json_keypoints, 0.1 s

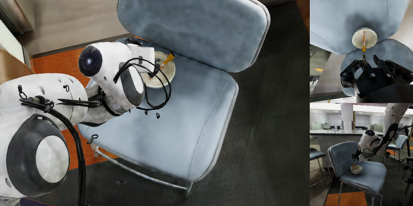R 696 20 164, 45 -31 -84, 60 80 3, 33. Camera 262 -98 1271, 26 6 -96, 26 -97 0
{"arm": {"points": [641.0, 56.6, 264.4, 679.8, -1.2, 163.2, 711.4, 41.0, 165.0]}}

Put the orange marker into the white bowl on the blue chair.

{"arm": {"points": [631.6, 56.0, 267.7, 667.6, -2.6, 166.0, 698.0, 39.4, 165.8]}}
